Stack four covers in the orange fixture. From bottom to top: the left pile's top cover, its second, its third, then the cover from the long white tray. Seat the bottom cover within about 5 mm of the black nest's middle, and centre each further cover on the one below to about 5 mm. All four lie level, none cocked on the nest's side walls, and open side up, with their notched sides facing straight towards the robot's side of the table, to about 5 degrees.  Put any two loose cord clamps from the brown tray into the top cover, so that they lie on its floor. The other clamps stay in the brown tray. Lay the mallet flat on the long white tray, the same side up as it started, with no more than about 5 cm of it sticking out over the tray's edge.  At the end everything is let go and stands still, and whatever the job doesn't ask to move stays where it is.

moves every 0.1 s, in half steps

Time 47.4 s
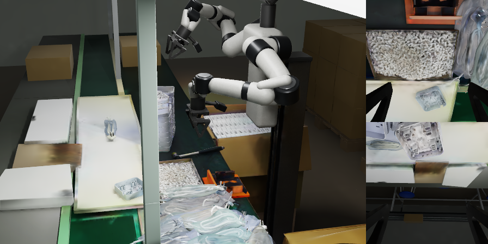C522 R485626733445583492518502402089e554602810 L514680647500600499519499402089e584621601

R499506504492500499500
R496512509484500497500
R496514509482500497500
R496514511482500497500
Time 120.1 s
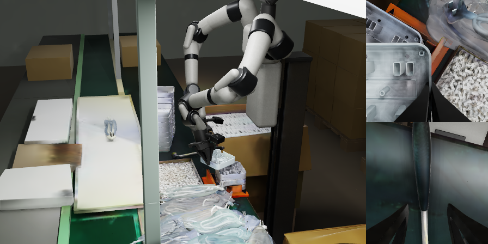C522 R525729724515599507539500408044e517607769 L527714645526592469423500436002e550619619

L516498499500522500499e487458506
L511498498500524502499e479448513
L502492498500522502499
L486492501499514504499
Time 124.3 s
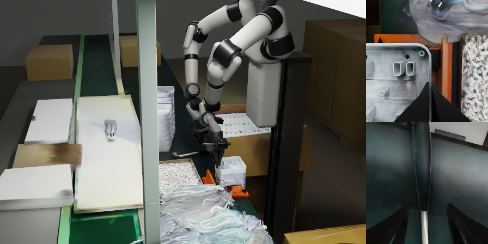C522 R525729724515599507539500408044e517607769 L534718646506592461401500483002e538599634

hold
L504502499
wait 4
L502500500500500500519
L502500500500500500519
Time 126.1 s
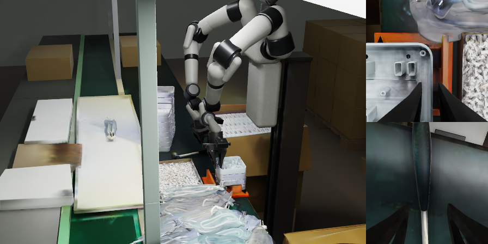C522 R525729724515599507539500408044e517607769 L535718646507592461401500483019e538599634

L498476500
L498468500
L498476498
L491482503504494501500
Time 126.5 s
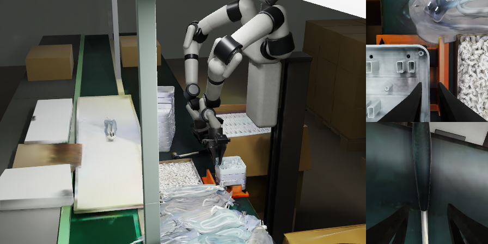C522 R525729724515599507539500408044e517607769 L534714646506592460401499484019e539595633

L486482510510490500500
L479476513512488500500
L482480511510492502500
L479494513509492504500
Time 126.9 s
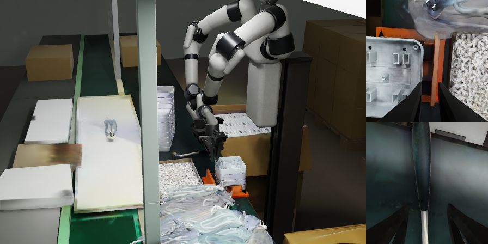C522 R525729724515599507539500408044e517607769 L531710647507594466403499477019e540592632

L477504514512490502500e500492502
L472508517514490502500e500494502
L472506511513490504500
L480504511512492502500
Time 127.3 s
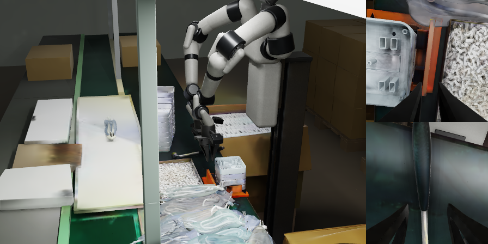C522 R525729724515599507539500408044e517607769 L526712650506597475404499471019e540592631

L478508510510492502500
L476512510508492501500
L479518515508494501500
L479518515508494501500
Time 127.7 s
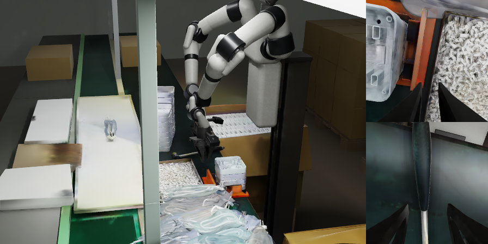C522 R525729724515599507539500408044e517607769 L522714651505598479406498466019e540593631

L479518517508494501500e490510512
L476518518510494502500e489510514
L479516517508496501500
L490512508504496499500
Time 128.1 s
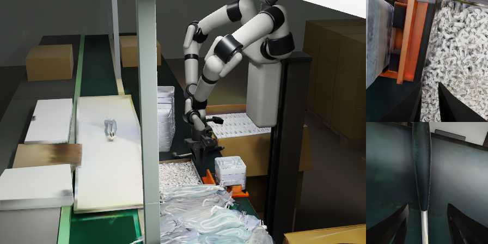C522 R525729724515599507539500408044e517607769 L516717653503598483407496463019e539595633

L492514511506494499500
L482516519510494500500
L478518518512494502500
L483518515510494502500
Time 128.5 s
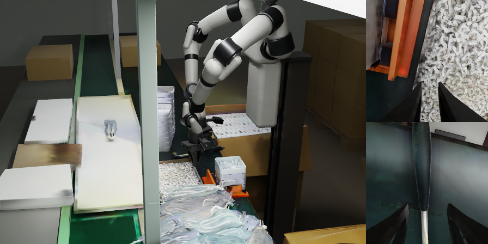C522 R525729724515599507539500408044e517607769 L513720655503599488409497458019e538598633

L485516516508494499500
L484514511508494499500e492510511
L485514516508496501500e492508513
L492512513506498501500
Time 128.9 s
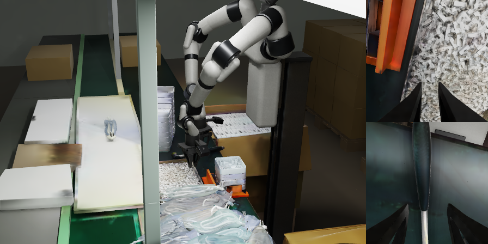C522 R525729724515599507539500408044e517607769 L509722657501600492411497455019e537600634

L493510507
L497512506504498499500
L497512508506498499500
L496512509506498499500
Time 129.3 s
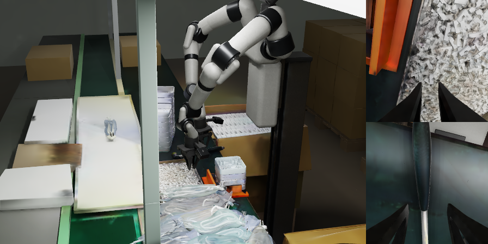C522 R525729724515599507539500408044e517607769 L509725657501600494412498453019e537602634

L494510509
L494508509504498501500
L494508511
L494510509506498501500
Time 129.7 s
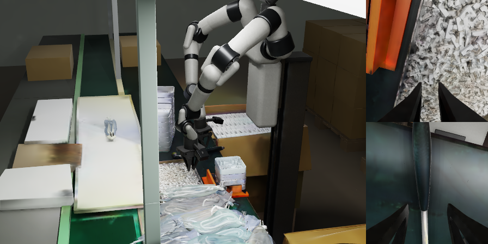C522 R525729724515599507539500408044e517607769 L508726657501600495412498452019e537604635

L493510507
L493508507e494504509
L493508507504498501500
L498508510
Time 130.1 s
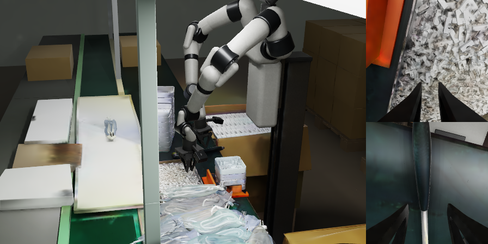C522 R525729724515599507539500408044e517607769 L506728658499600497413498451019e536605636

L497508504
L497510506504498499500
L501508508
L501504508
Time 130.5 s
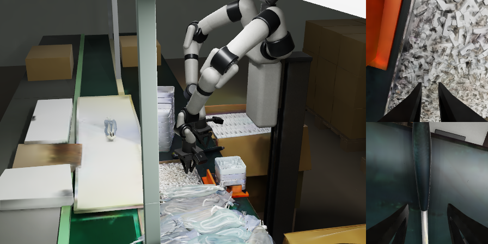C522 R525729724515599507539500408044e517607769 L506729658499600498414498450019e536606636

L501502506
L499500506
L499500506
L499500506
L499500506
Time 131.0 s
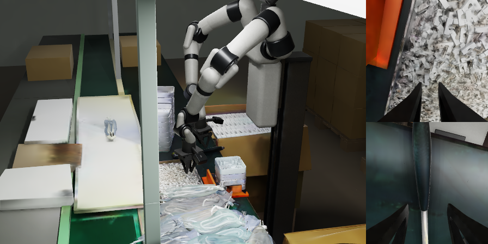C522 R525729724515599507539500408044e517607769 L506729658500600499414499449019e536606636

L501500504
hold
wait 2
L499512506
L500522510
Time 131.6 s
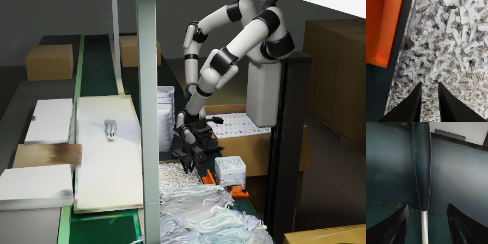C522 R525729724515599507539500408044e517607769 L506731659500600499414500449019e536607636

L500524510
L499520506
L496520499
L496518497
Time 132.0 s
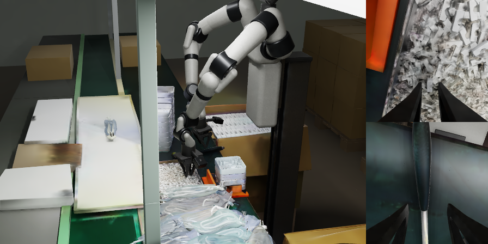C522 R525729724515599507539500408044e517607769 L506735660500600499414500449019e535611638

L500514500
L500506502
hold
L498504502500500502487
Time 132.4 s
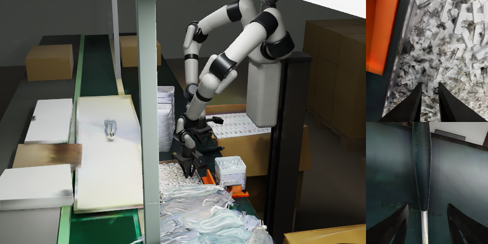C522 R525729724515599507539500408044e517607769 L506736660500600499414500449016e535612638

L498504500500500502487
L500502502500502500494
hold
hold
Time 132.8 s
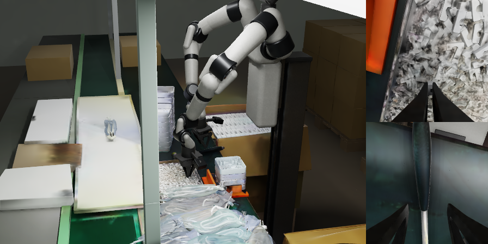C522 R525729724515599507539500408044e517607769 L506736660500600500414500449005e535612638

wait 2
L500490500
L500478500
L500468498
L494464491
L495466483
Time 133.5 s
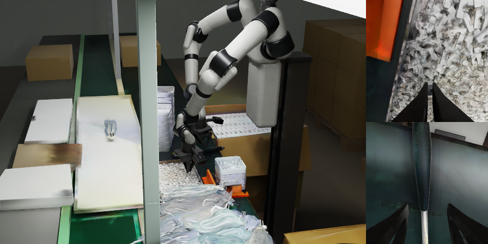C522 R525729724515599507539500408044e517607769 L506731663500600502413501451005e535608637

L497466485
L498470487
L499482486
L499492486
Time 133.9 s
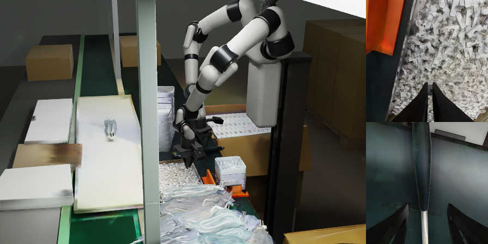C522 R525729724515599507539500408044e517607769 L505727663500600502413501451005e536605636

L500496488
L500498488
L500498490
L501498494
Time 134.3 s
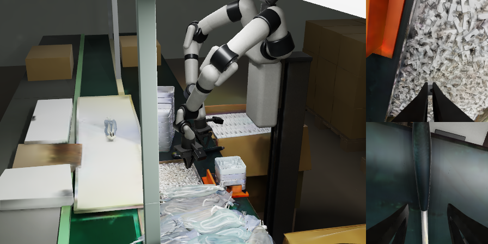C522 R525729724515599507539500408044e517607769 L505726661500600500413500450005e536604636

hold
hold
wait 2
L509494496
L518486493
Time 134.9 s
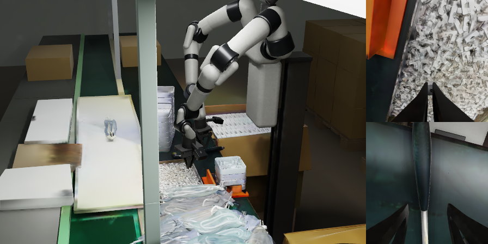C522 R525729724515599507539500408044e517607769 L507725661500600500413500450005e536603635

L522480490498500500500
L518480489496500499500
L518480491
L520480491498500500500
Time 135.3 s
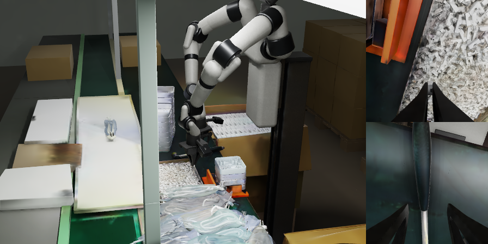C522 R525729724515599507539500408044e517607769 L511722660501600499413500451005e538599633

L520480489
L518482489496500499500
L518482489
L520482491e516490478
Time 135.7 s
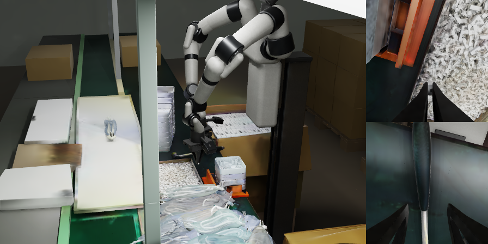C522 R525729724515599507539500408044e517607769 L516718658502600497413500451005e540595631

L522482490498500498500e518492477
L516482491
L517482495
L516480493498502502500
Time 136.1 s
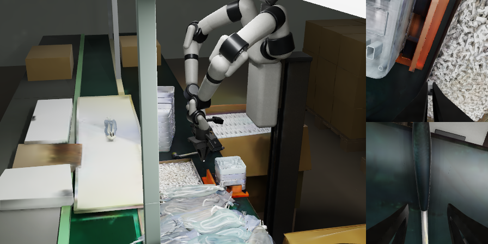C522 R525729724515599507539500408044e517607769 L521715657503600496413501451005e543592628

L519482487
L518484489
L522484492498502500500
L522486490e520496481
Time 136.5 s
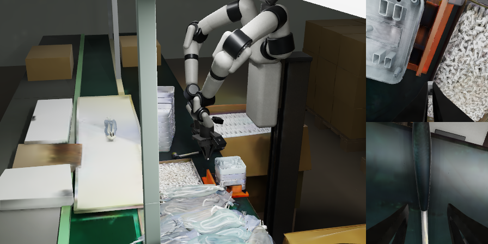C522 R525729724515599507539500408044e517607769 L525711654503600494412500452005e546589626

L524488490496500497500e520498479
L518488489
L521490494498502500500
L519490495
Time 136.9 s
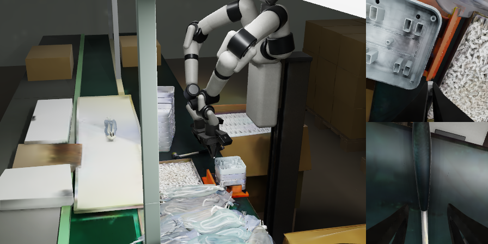C522 R525729724515599507539500408044e517607769 L531709653505600493413501451005e549588623

L516490489496502501500
L514490490
L513492494e515500486
L512498492498502500500e513506486
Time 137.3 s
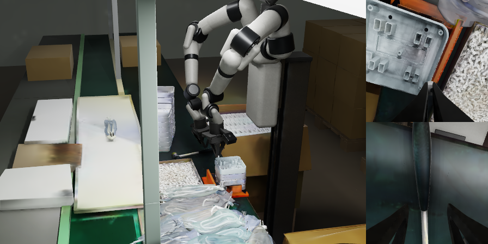C522 R525729724515599507539500408044e517607769 L534708651505599490412500452005e551586622

L507504493
L508508501
L508508503
L506508499500502500500
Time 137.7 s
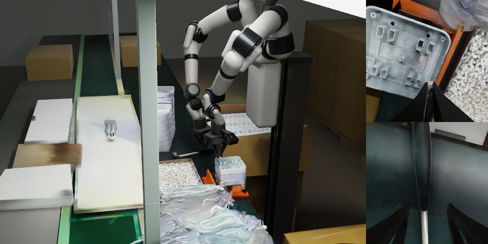C522 R525729724515599507539500408044e517607769 L536708650505599489412500452005e552587620

L511508498
L511508498
L510506500
L508506499498500500500
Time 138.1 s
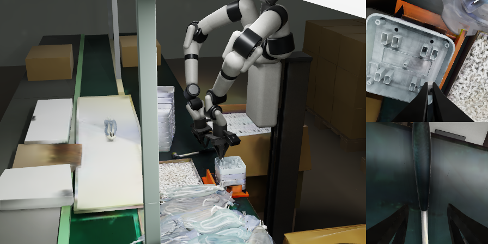C522 R525729724515599507539500408044e517607769 L538709649506599488412499453005e553587620

L508508499
L508508501e506512491
L510506500e508512491
L508506501
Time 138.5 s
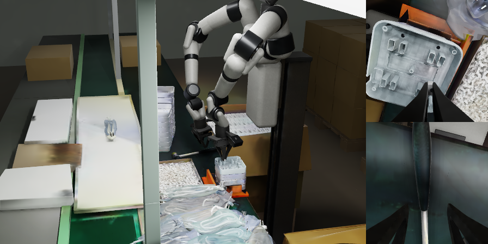C522 R525729724515599507539500408044e517607769 L540710648507599488412500452005e553589619

L502506500
L504506501
L504504501500502500500
L504504501
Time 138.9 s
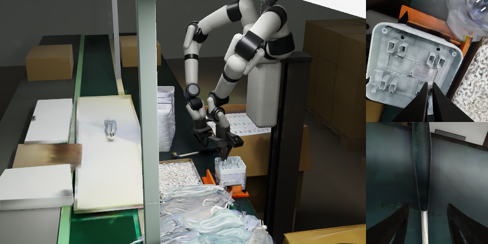C522 R525729724515599507539500408044e517607769 L541711648507599488412500452005e554589619

L501504504
L501504504
hold
hold
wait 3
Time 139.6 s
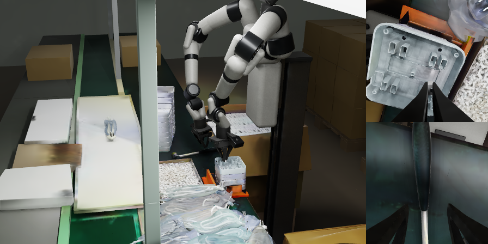C522 R525729724515599507539500408044e517607769 L541711648507599488412500452005e554590618

L498506500
L498510500
L498512502
L496512497
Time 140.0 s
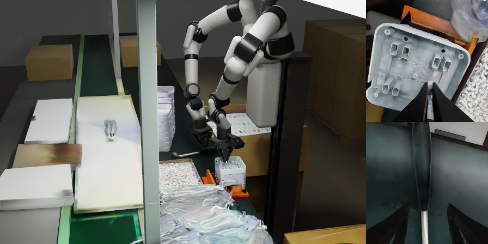C522 R525729724515599507539500408044e517607769 L542713649507599488412501453005e553591619

L496512497
L496510499
L494508499
L494510499
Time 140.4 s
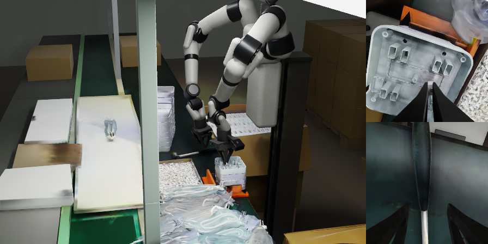C522 R525729724515599507539500408044e517607769 L542714648507599487412501453005e553592619

L494510499
L496512501
L494510501
L494510501
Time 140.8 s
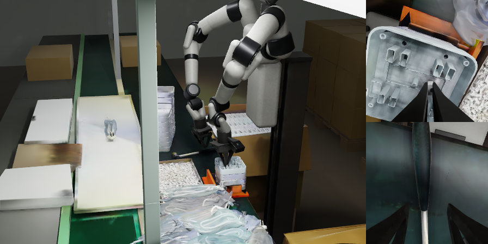C522 R525729724515599507539500408044e517607769 L543716648508599487412501453005e552594619

L492508501
L492508501
L492508501
L492506501
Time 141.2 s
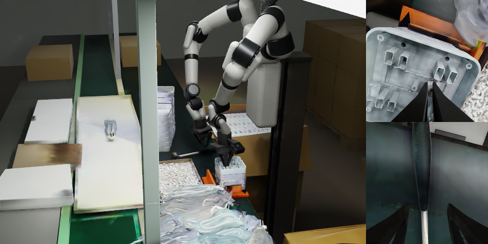C522 R525729724515599507539500408044e517607769 L543718648508599487412501453005e552595619

L492504501
L490502500
L490500500502502502508
L492500501502502502508
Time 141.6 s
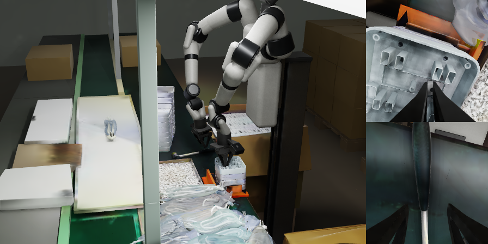C522 R525729724515599507539500408044e517607769 L542718648507599487411500454009e552595619

L494500501500500502506
hold
hold
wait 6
L500488500
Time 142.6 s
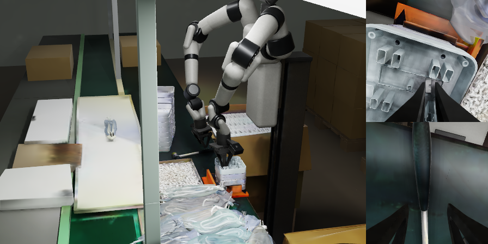C522 R525729724515599507539500408044e517607769 L541718648506599487411499454011e552595619

L498476500
L498468500
L502476498
L494484497502500498511
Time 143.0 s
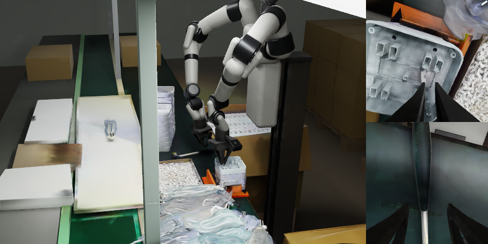C522 R525729724515599507539500408044e517607769 L540714648504599487411498454013e552592619

L487490496505500497511
L477490494504500499506
L469490490
L471490493504502503500
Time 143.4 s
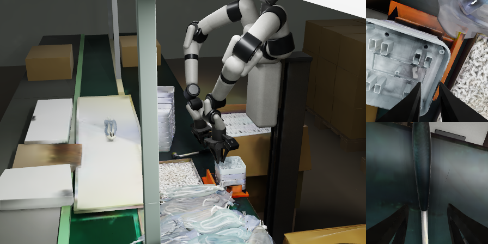C522 R525729724515599507539500408044e517607769 L536712647505599489411500453021e552590619

L477492494
L479500494504502501500
L475508493
L472512495504502501500
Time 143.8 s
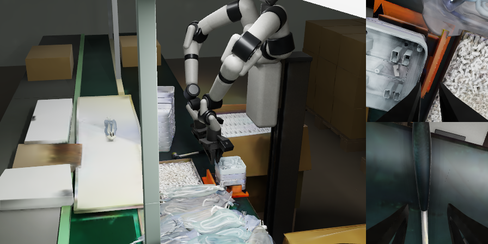C522 R525729724515599507539500408044e517607769 L530712645503599490411498454021e552590620

L476512500e481502517
L482514499504502499500e480500519
L484514497504502499500
L481512495
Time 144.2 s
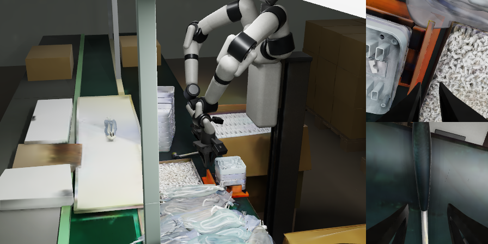C522 R525729724515599507539500408044e517607769 L524715644501600493411498454021e548591622

L489510494
L490514498505502497500
L485518503506502499500
L482520499e480510519
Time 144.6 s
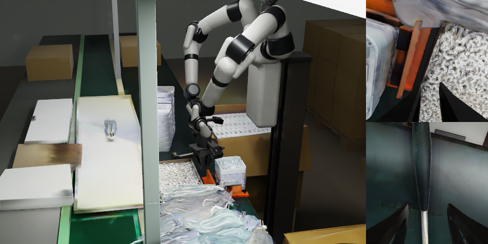C522 R525729724515599507539500408044e517607769 L520718643500600495411498454021e547593623

L484520499e478510520
L488518500503502496500
L486516498
L492518499504502499500
